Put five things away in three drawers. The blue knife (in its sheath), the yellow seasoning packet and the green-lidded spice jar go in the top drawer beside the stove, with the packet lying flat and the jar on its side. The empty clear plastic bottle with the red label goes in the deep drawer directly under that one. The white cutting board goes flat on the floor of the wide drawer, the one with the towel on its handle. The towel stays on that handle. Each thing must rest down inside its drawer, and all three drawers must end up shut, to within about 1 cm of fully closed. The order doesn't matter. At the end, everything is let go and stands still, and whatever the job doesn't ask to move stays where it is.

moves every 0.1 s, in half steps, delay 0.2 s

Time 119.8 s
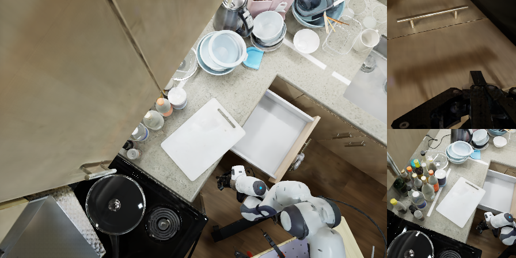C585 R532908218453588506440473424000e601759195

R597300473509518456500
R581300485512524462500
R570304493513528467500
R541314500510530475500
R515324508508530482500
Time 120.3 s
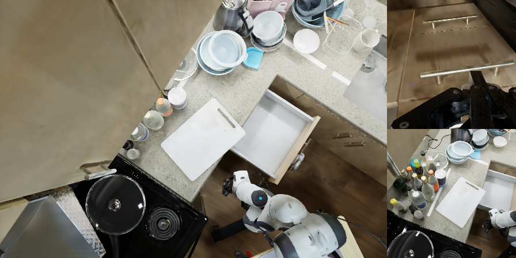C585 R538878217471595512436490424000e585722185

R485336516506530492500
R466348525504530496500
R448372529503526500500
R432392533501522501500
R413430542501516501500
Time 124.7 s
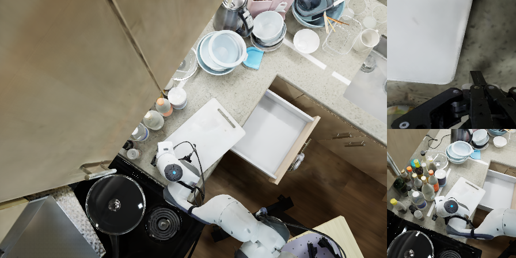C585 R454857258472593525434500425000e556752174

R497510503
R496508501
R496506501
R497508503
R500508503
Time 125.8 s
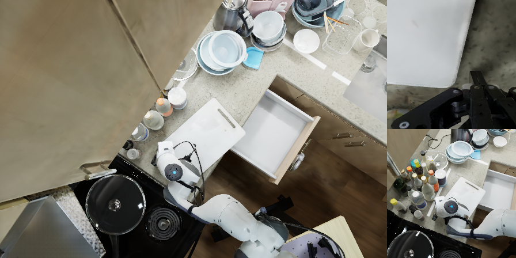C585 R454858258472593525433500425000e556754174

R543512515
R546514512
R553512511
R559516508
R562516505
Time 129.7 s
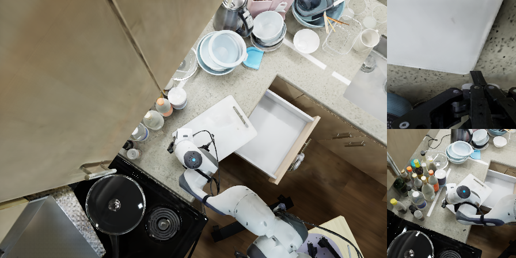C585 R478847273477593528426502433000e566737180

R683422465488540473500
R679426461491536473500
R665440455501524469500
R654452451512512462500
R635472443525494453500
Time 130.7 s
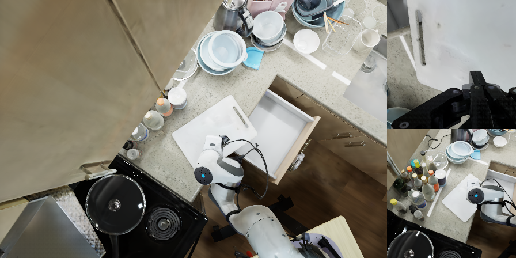C585 R531831271529584546430551451000e567707165

R592502440539456448500
R592506443538458446500
R593510447538458444500
R594510452541460441500
R587514456543458444500e416572420
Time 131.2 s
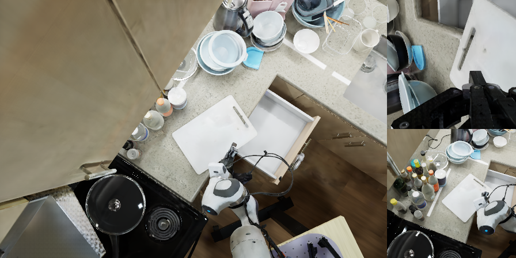C585 R548831264537552576471585456000e555707150

R583518457542456448500e417590424
R565534459533454467514
R551548461525452485514
R528566469511450509527
R512580472499450525518
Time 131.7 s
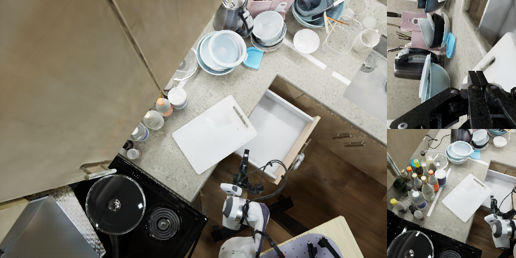C585 R561835256524520595510597477008e542719138

R502586485492458529526
R499588496489466529517e495560542
R502574511492480518509e502552550
R506564524495490510500
R507546529497496506500
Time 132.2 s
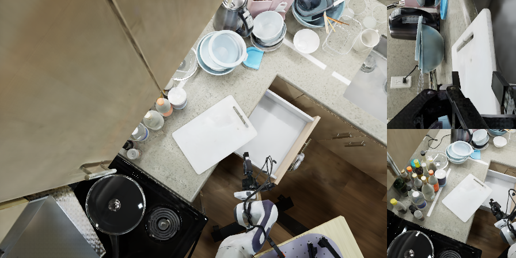C585 R561848254492520598505598480041e537733137

R505534526
R508524514
R510516505
R513512499
R514510498
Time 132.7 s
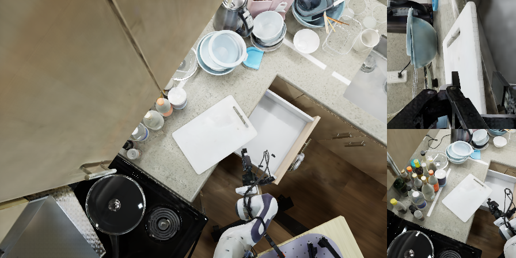C585 R560855258487520597503598480041e537740143

R516508496
R516508496
R514506498
R511504498
R506500497
hold
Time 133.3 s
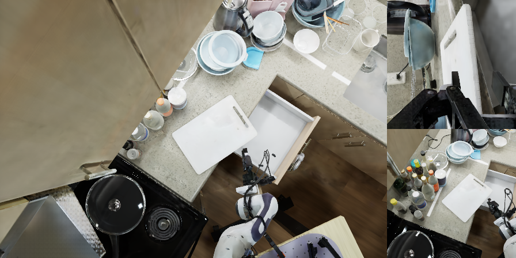C585 R561856258487521597503598479041e537740144

R499498496
R497496497
R499496499
R499496499
R499496499
R500496503
R500498508
R498500518
R497504530
R495506542
R496510549
R498512554
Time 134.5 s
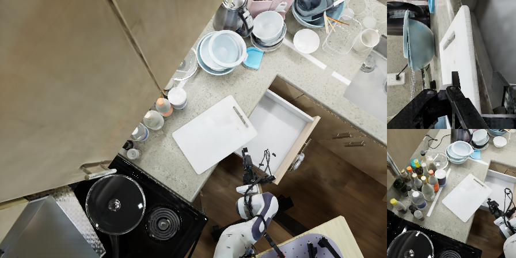C585 R561857259487521597502598479041e538740145

R499518555
R499522550499502493500
R499524547499502493500
R498524537498502491500
R500524530498500491500
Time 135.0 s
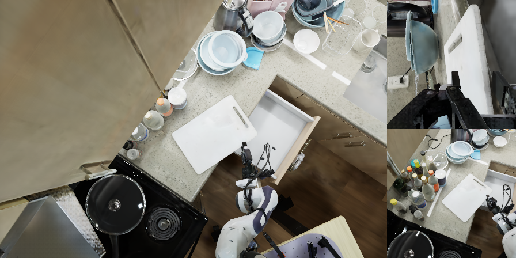C585 R560856266487520597499598480041e540741150

R501522521498500491500
R502520517496500493500e502518509
R502518511496500493500e501514507
R502518511496502493500
R504516510496502493460
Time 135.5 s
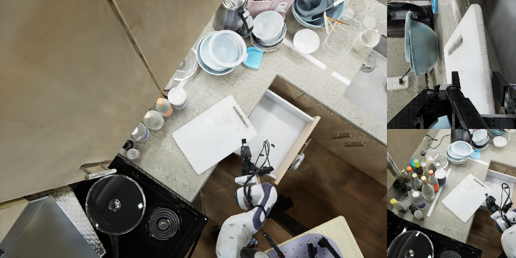C585 R560857270487519597500598481041e540743152

R502516509496502493460
R501514507497500494463
R503510506499500496473
R501504504500500497483
R500500503500500500486
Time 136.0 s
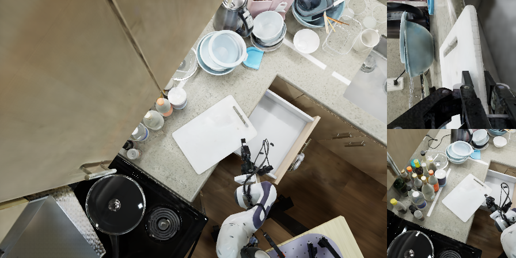C585 R560859271488521597502598479016e541744153

R500500500500500500486
R500500500500502500486
hold
hold
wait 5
R503500497
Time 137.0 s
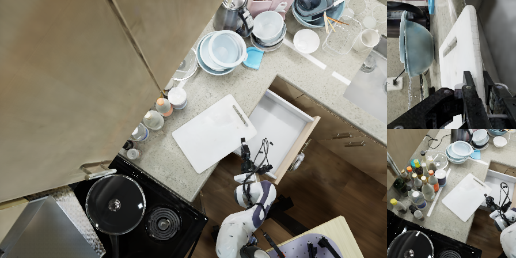C585 R560859272488521597503598479014e541745153

R503500497
R503500497
R503500497
R503500497
R503500497
R503500497
R503500497
R503500497
R503500497
R503500497
R503500497
R503500497
R503500497
R503500497
R503500497
R503500497
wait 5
R499494499503498503490
R500488500506500503490
R500470500512500508490
R499452499519500509490
R503430492525504512490
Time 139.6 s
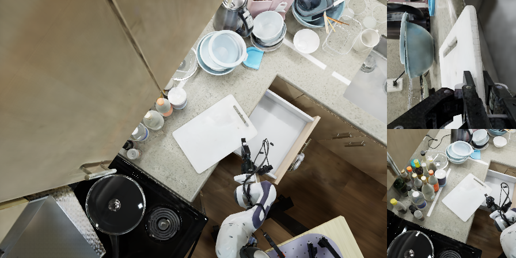C585 R561859271489521597503598480014e540745152

R508412485528506512490
R525408471525518512489
R540406458521526511490
R560412447517540506491
R572412445515550502491e517408492
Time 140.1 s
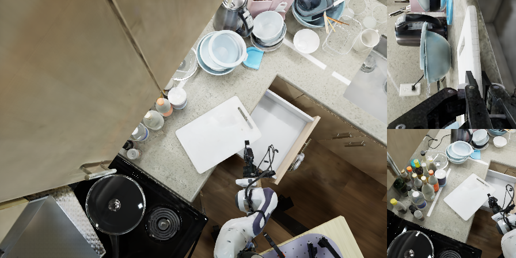C585 R565852267495510599499599490009e539743148

R582414447517560501491e524408505
R587416450516564499491
R597420455514568495491
R605424461512568492491
R616428464510568488491
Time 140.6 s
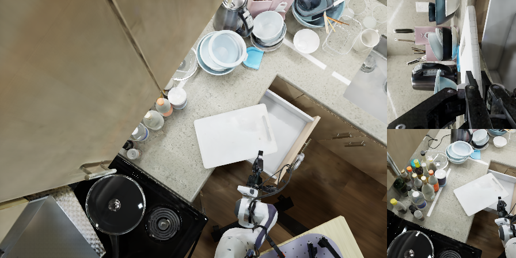C585 R581846254528505596500600495009e538736145

R622430467509568483491
R626430466509568481491
R626430466508568476491
R616434470507564475491
R604440478505560473491
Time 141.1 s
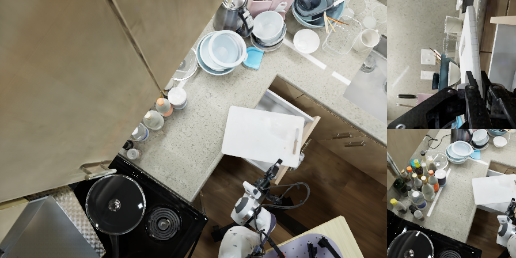C585 R605842244565501576507599492009e542732150

R571458495501548472491
R546476509497536470491
R509500530491520470491
R481514547491506470491e510560537
R459518559495498477491
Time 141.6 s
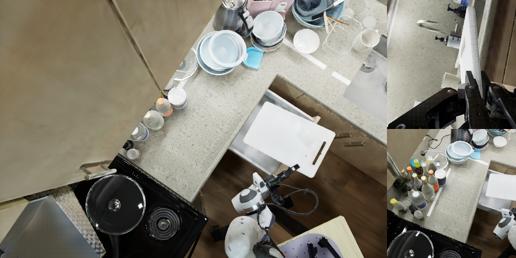C585 R622840238585496552516597483009e546733158

R449520566498496483491
R449512571505496490491
R449506574509498498491
R453504576510498502491
R454506575511500506491
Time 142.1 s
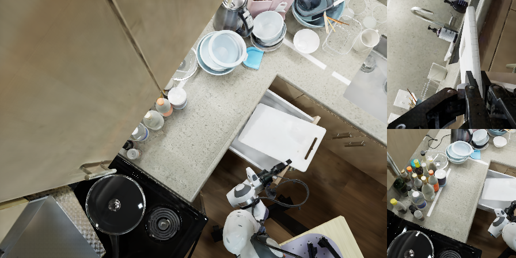C585 R615850244584497554521594472009e547742162

R459510573511502509491
R462514571509502510491
R469516567508506514491
R475518561506508516491
R485520555506510519491
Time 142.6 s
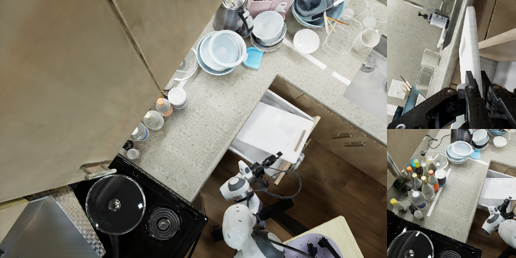C585 R607857252583503556515595472009e548746165

R488522549505512520491
R495526542505512523491
R498528537506514524491
R500524533505512523491
R502520528506512521491
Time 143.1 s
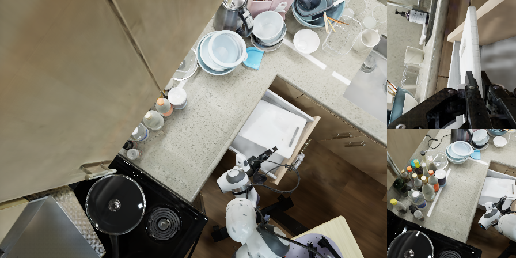C585 R604864259584515553500596472009e552747170

R502510526506510516491
R502504523507508510491
R502494520506506503491
R502488520506504500491
R505486520506502503491
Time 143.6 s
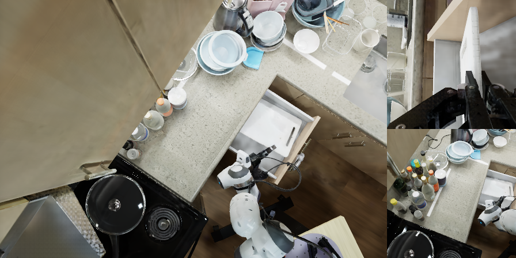C585 R603871261583528548484595473009e556747174

R505488520505500506491
R510490523505494514514
R515490525503488521505
R519492526500480530517
R523488522496478534508
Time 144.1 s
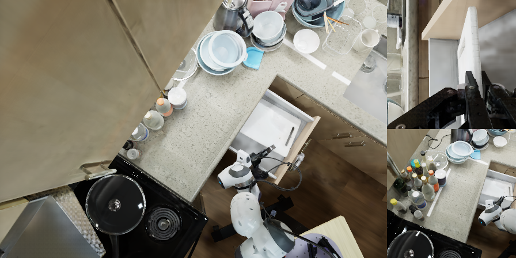C585 R603873261582530548480595474009e556747174

R520486519490478536521
R518488516486478535512
R516492515479480533521
R514500515475480531511
R511508512472484531517
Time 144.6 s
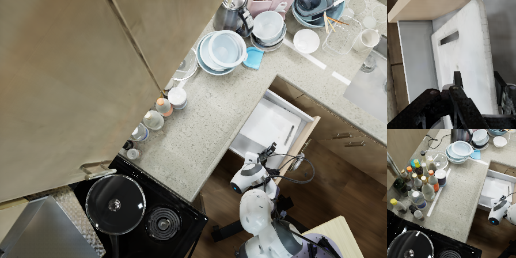C585 R604879264563553557463585462037e561741177

R508514514472486531509
R501514516470486530511
R495514521472484529500
R491508522473482524500
R486504521476480522500
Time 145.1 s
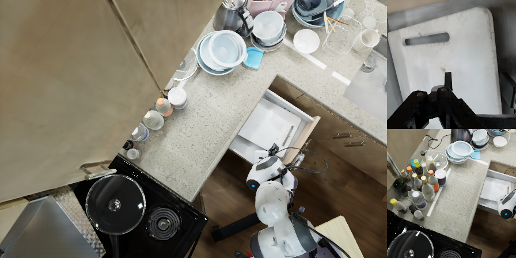C585 R604885260545575549450566444056e569738183

R487502518481482515500
R488500516487486509500
R494498520494490505500e535494514
R495496521499492501500e529494511
R499494523501494499500
